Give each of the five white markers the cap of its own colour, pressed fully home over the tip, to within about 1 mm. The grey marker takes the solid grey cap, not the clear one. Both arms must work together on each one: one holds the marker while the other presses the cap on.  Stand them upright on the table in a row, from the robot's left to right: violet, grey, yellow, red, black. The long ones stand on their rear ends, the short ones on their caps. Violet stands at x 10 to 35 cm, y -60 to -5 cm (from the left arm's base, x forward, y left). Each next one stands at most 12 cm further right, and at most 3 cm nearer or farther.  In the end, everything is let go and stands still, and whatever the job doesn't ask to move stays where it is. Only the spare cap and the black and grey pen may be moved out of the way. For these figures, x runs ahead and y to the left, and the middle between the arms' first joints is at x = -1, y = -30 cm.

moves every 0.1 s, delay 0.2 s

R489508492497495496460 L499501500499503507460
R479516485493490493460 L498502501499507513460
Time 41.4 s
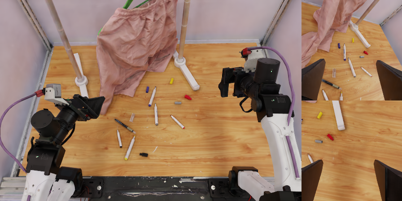C560 R568680372481556581598505519087 L446675355538506592580449470087

R478517484493490493460 L498501501499507513460
R477520479492488491483 L499499500499510517480
R479522476492488489488 L502500498499513519484
R481519478493489490500 L502498497500513517493
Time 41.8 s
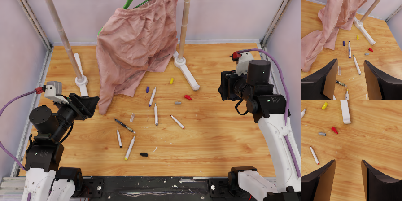C560 R562684369477562575596501528036 L444677356539512591584455470036

R479520476493487490500 L501499498500513518500
R480521475492488489500 L502502497499514519500
R481519477493489490500 L502501496499513517500
R478521475492488490500 L501501497500513518500
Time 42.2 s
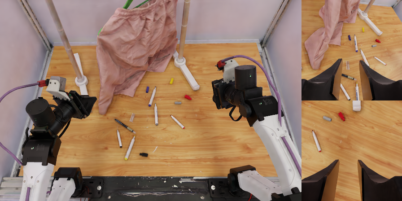C560 R554690362474570567591495541033 L442677356544521587587468463030

R478522475492489490500 L500503497499513518500
R479522476492489490500 L500502497499513517500
R475523476492489490500 L500501498499513518500
R475524477491490489500 L499501497499513518500
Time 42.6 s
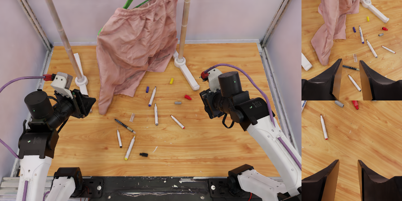C560 R546695354471576557583490555033 L442677356548530582588482456030

R474524477491491490500 L500501496500513517500
R472524477491491490500 L500501496500513517500
R471523478492492490500 L500502496499513517500
R469523478492492490500 L501502496499513517500
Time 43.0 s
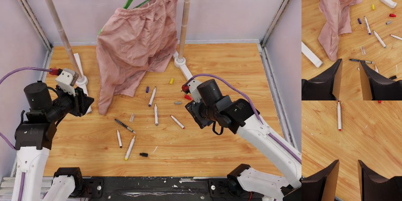C560 R537702347471583547573487567033 L440677356548540578586495449030

R467521479492492491500 L500501497499513517500
R466518482492493492500 L500502497499513518500
R463513484493493493500 L498502497499512518500
R472503491497496496500 L498502497499509514500
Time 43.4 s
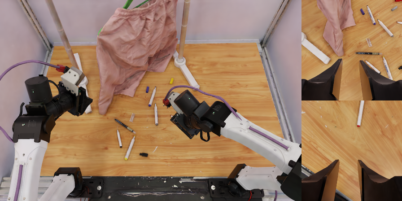C560 R527711340476591535561486578033 L439677356549549572581506441030

R470502491497495496500 L498503497499508514500
R469503490497495496500 L497502497499509514500
R461507488495492494500 L497500498499510516500
R470506491496494495500 L497500499499508513500
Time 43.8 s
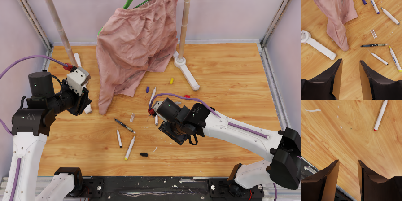C560 R518714336480594529554486583033 L438678356547556568575515435030

R471506490495494495500 L498501498499508514500
R469505489494493495500 L498502497499509514500
R460507486493491494500 L497501498499510516500
R456512484491488492500 L496500499499510518500
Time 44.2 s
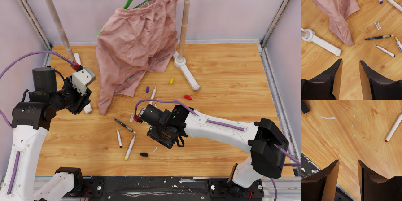C560 R508718333484596523546487588033 L437679357544564563568522430030

R460513483490487491500 L495500498499511519500
R466510485490488492500 L495501498498510518500
R473508486490487492500 L494502497498510518500
R479506486490488492500 L494502497498509517500
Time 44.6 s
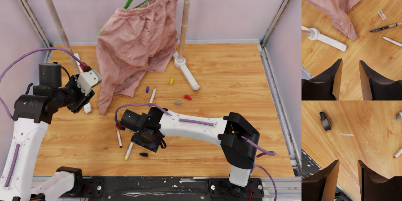C560 R494724330490598515535489593033 L436679358539572558557530424030

R484505487491488492500 L495500497499509515500
R488504488492489492500 L495500497499508513500
R494505489493491493500 L496500498499507512500
R497504490494492494500 L497500497499507511500
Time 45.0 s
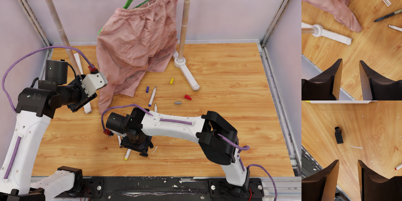C560 R487727328495600508525494597033 L434679358532578554547536420030

R499505491494494495500 L498499498499507510500
R499505492495494496500 L497499498499506510500
R497505493495495497500 L497499498499506510500
R497505493495495497500 L498499498499506510500
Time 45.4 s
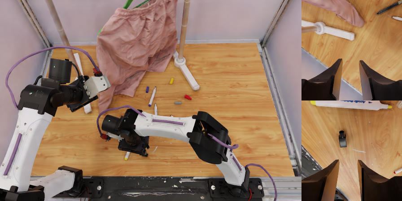C560 R487730328500600504520496598033 L434679358528581552540539417030

R497502493496496498500 L498499498499505507500
R498499493496496498500 L499499498499504505500
R499496493497497499500 L499498498499503503500
R499496493497498499500 L500498498
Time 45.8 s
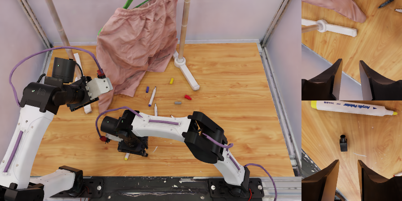C560 R486732328501600503517497598033 L433680358524583550534541416030

R499496493497498499500 L501498499
R499496493497498499500 L501498499
R499497494498498499500
R500499496
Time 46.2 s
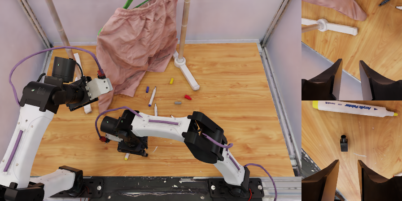C560 R486732327501600502516498599033 L433679358523584550532542415030

R501500498
hold
hold
hold
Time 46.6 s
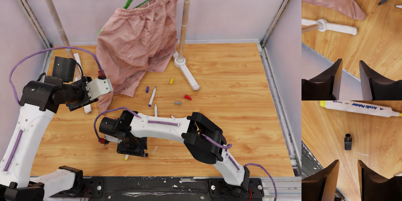C560 R486731326502600500514499599033 L433679358523584549531541414030

hold
R500508501500502501500
R500515502
R501520502500503500500
R502523501499503499500
R503524501499503499500
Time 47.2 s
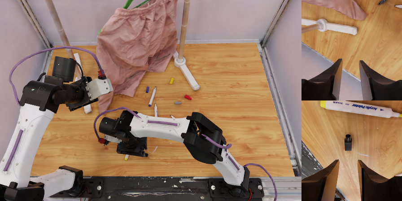C560 R485732326502600501514499599033 L433679358523584549531541414030

R503521501
R504518501
R503517501
R503516501
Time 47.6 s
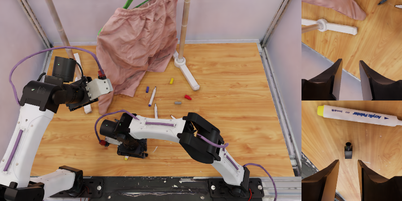C560 R485737326502600500514500599033 L433679358523584549531541414030

R504516501
R504515501
R505512501
R504510500
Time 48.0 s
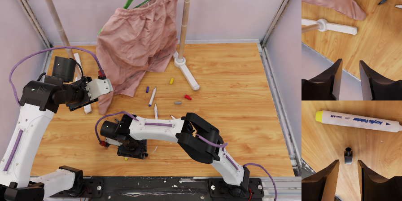C560 R485739326502600500514500599033 L433679358523584549531541414030

R505509500
R505509500
R506508500
R505507500
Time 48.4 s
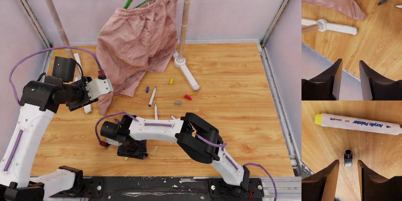C560 R485740326502600500515500599033 L433679358523584549531541414030

R502504501
R500501501
hold
hold
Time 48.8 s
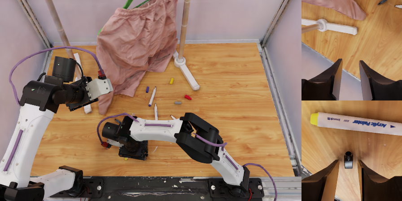C560 R486742326502600500516500599033 L433679358523584549531541414030

hold
hold
R501500500500499499468
R501500500500499499468
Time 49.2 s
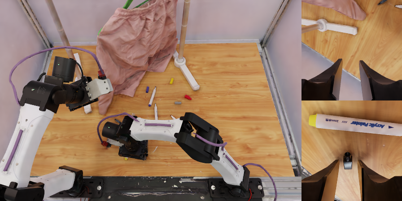C560 R486742326502600500517500599033 L433679358523584549531541414030

R501500500500499499479
R501500500500500499489
R501500500500500499489
R501500500500500499489
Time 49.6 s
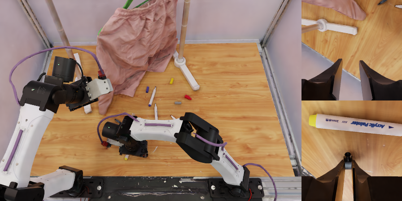C560 R486742326502600500517500599013 L433679358523584549531541414030

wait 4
R500489501502501501490 L502506500499506503500
R500478501504503503490 L504511500498513507500
R502473504510507506490 L504514499496519510500
R502469507515511511490 L502517497495523512500
R505464511520514515490 L499518493494524513500
R503462514523515518490 L497518488493525514500
R501463520524516520490 L496520485492526514500
